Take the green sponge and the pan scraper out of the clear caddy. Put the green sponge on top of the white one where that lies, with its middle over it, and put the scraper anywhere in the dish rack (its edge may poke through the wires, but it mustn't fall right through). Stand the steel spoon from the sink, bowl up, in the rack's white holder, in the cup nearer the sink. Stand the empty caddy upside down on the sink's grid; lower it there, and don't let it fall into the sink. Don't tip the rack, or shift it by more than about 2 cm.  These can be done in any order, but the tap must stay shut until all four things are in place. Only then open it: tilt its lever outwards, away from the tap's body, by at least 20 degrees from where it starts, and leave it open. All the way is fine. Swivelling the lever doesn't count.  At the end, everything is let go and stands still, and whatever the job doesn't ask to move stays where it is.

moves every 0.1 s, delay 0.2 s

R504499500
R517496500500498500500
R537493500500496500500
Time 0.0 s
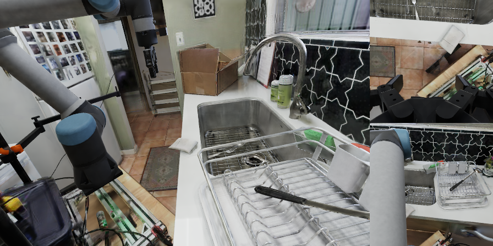C526 R463535435501600502504502400085

R562489498500493500500
R589488495500491500500
R615490490499488500500
R639496482499486500500
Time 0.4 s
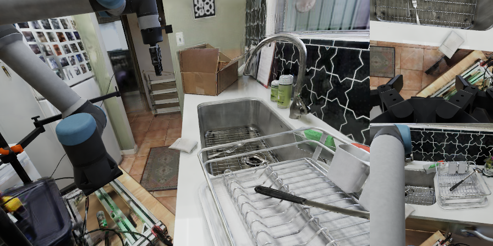C526 R470534435501600502507502400085

R613500483499488500500
R627508474499487500500
R639519464499486500500
R613518468500489500500
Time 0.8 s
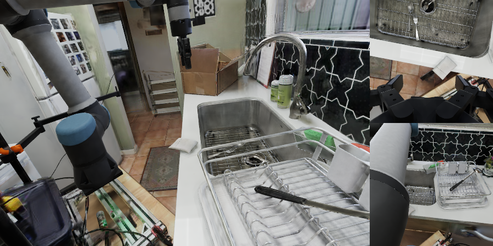C526 R499532432501600501517501402085

R628530456500487500500
R594525465500491500500
R611538452499488500500
R623552438499487501500
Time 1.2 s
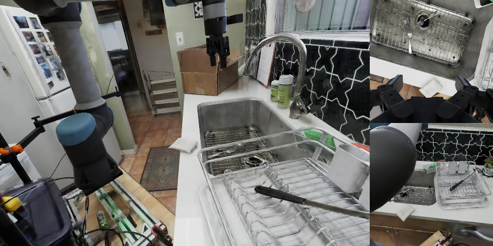C526 R528536424501600501527501404085

R601545447499489501500
R609558434499488501500
R578545450500491500500
R585557439500490500500
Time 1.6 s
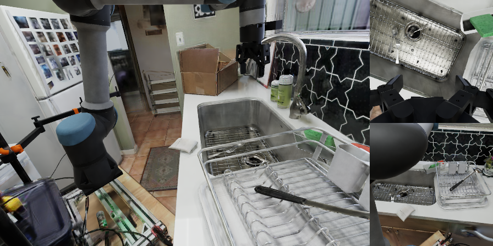C526 R554545411500600501537500407085

R586567430500489500500
R568556442500491501500
R567562437500490501500
R560562439500491501500
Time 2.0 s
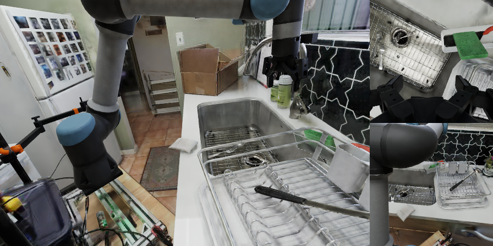C526 R575558397501600500544500410085

R553559443500492501500
R541549453500494500500
R527535467500496500500
R515522480
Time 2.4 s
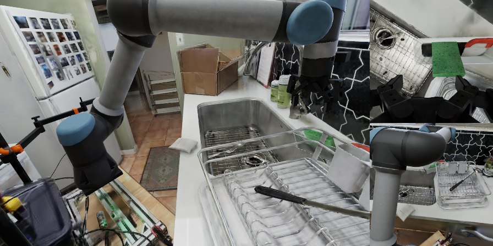C526 R590572383500600500551500414085

R508513489
R503507494
R501504497
R500503498
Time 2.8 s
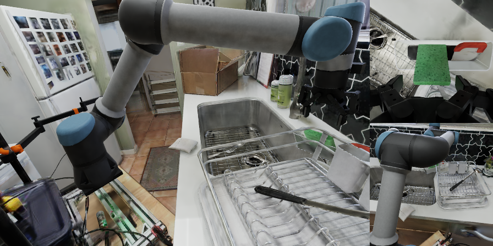C526 R595578377500600500553500415085

R500503499
hold
hold
hold
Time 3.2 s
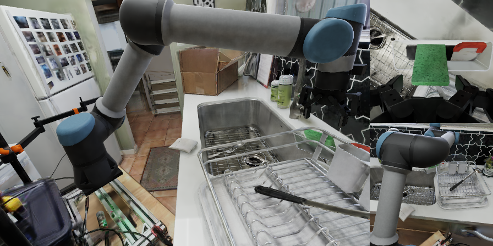C526 R595579376500600500554500416085

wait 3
R499505500
R499511499
R499516498
R498521498
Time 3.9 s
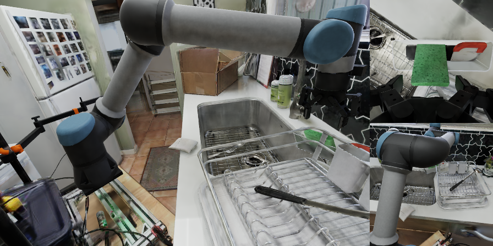C526 R595579376500600500554500416085

R498523498
R498524499
R498524499
R498524500
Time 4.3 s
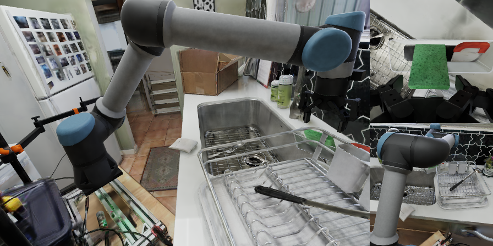C526 R595583376500600500553500415085

R498523500
R498523500
R498520500
R498518500
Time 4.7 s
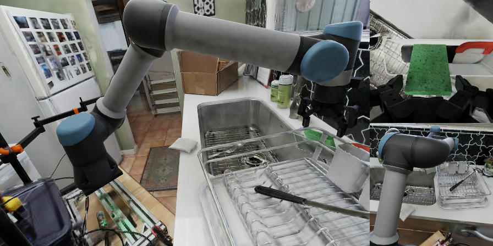C526 R595588375501600500553500415085

R498513500
R498510500
R498506500
R498505500
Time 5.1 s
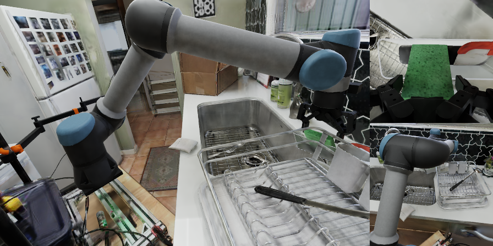C526 R595592375501600500553500415085

R498503500500501501460
R498503500500501501460
R498503500500501501460
R498502500
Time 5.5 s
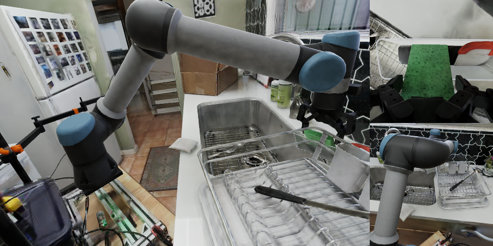C526 R595593375500600500553500415085

R499501500500500500460
R499501500500500500460
R499501500500500500460
R500500500500500500460
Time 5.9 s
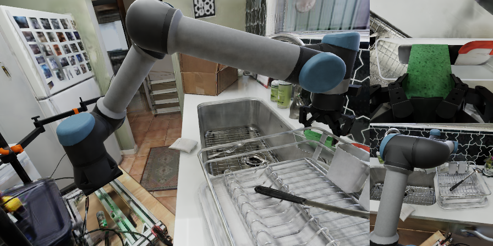C526 R595593375500600500553500415065

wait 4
R500492500
R500484501
R501468501
R502453501
R503441501
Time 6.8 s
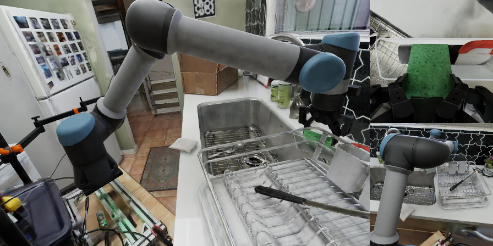C526 R595593375500600500553501415065

R504433502
R498430503501498499490
R492430505502496500490
R475432510506491501490
